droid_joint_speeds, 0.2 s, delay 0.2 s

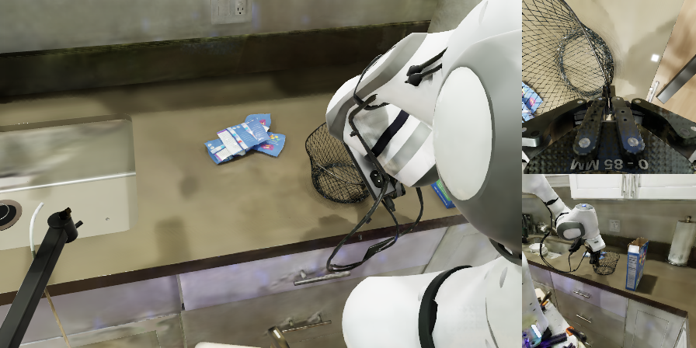R joints -6 -22 13 -167 40 160 31, 401 33 87, 29 17 -94, -81 -48 -34, 4. Camera -235 218 734, 70 3 -71, 9 -100 5

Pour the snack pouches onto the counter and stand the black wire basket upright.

[0.00, -0.01, -0.01, 0.00, 0.01, 0.02, -0.01, 0.54]
